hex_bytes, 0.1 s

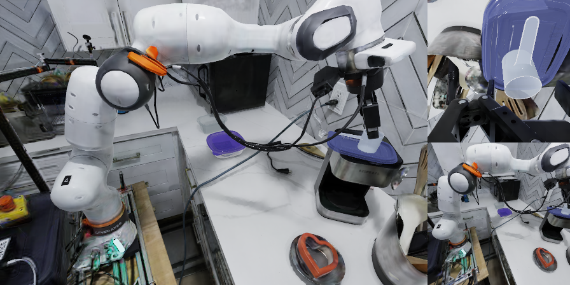R 393 285 454, 39 91 -17, 41 0 91, 70. Camera 602, -1 57 82, 100 2 0

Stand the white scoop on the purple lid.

803802847800800800340
